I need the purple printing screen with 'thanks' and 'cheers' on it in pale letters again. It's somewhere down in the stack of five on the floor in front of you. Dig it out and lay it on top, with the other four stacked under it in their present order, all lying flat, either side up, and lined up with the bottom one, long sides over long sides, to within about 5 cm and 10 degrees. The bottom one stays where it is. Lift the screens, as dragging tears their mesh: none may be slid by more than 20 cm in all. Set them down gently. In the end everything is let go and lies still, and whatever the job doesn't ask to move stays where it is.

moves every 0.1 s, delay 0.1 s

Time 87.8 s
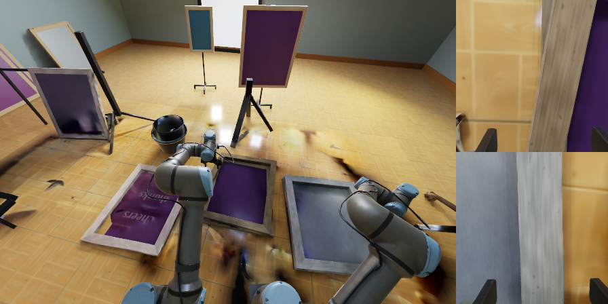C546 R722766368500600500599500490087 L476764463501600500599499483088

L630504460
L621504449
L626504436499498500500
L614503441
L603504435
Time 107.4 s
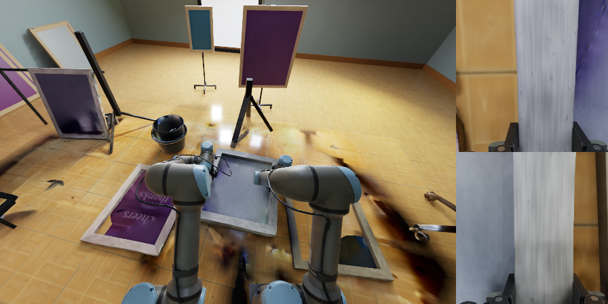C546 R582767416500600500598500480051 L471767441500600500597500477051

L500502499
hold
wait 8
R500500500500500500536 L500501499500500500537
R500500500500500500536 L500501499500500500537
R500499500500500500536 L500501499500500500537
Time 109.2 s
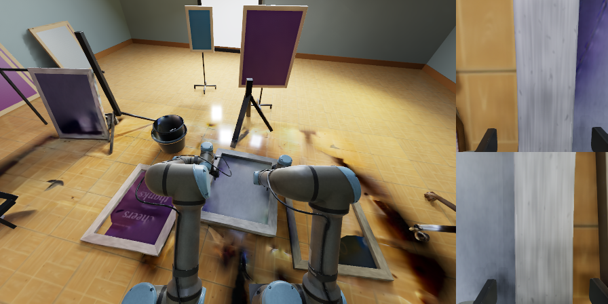C546 R582767416500600500598500480087 L471767441500600500597500477088

R500483499 L500481500
R500483500 L500480501
R500482501 L500480501
R500482501 L500480502
R500483501 L500480502
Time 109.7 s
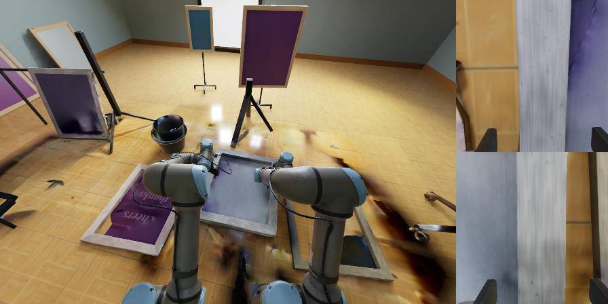C546 R582760415500600500598500480087 L471761440500600499597500477088

R500485501 L500482502
R500491501 L500489501
R500496500 L500494502
L500497502
L500497501
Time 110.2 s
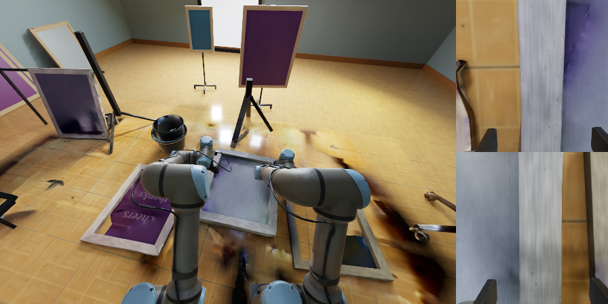C546 R582755416500600500598500480087 L471756440500600499597500477088

L500498501
L500498501
L500498501
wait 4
R507501502
R526503505
R556505508
R588509506500499500500
R614513501500498500500
R636516490500497500500
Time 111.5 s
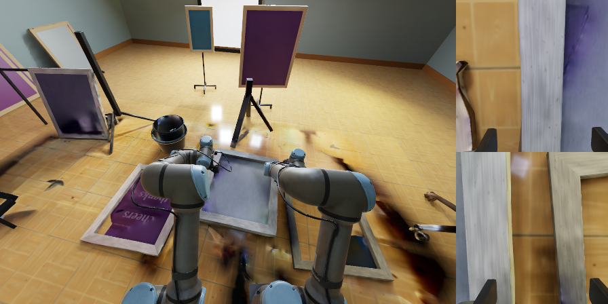C546 R603757419500600501598500481087 L471756441500600500597500477088

R651519475
R601514478
R604516466499498500500
R615517451499497500500
R604515455
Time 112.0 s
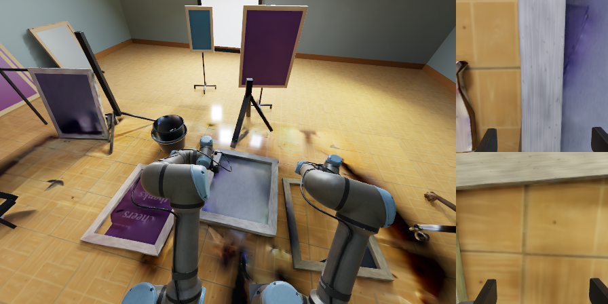C546 R657763411501600501599500484087 L471756441500600500597500477088

R595516445
R595518434499498501500
R586515441
R571515441
R563513441
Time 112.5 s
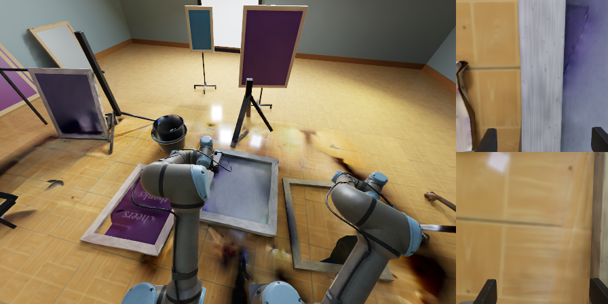C546 R701770388500600500599500487087 L471756441500600500597500477088

R573516428500499500500
R544511452
R518506478
R505503494
R500503498
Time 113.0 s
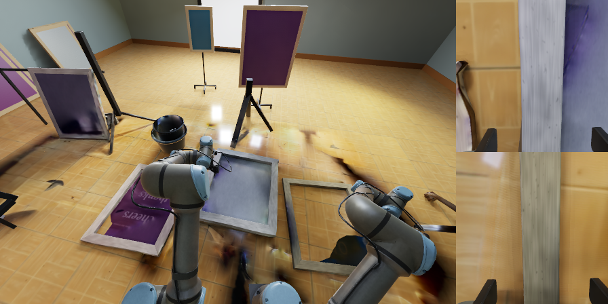C546 R722773369500600500599500488087 L471756441500600500597500477088

R500502498
R500502499
R500502499
R500502499
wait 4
L508500500
L528500499
L559500497500499500500
